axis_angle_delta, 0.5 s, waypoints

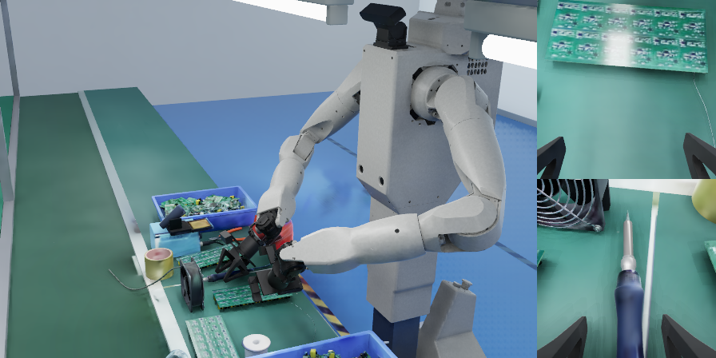R 594 -91 20, 78 8 -61, 11 -99 1, 57. L 552 191 96, 1 -62 -79, -100 -1 0, 90. Base. Camera 1112 1551 961, -36 -87 -34, -93 38 0

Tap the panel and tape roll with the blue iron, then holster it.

right position: -0.1 -0.1 -0.4; rotation: -0.79 0.50 0.37 0.3; gripper: 1.7
left gripper: 9.0
base: 0.0 0.0 0.0
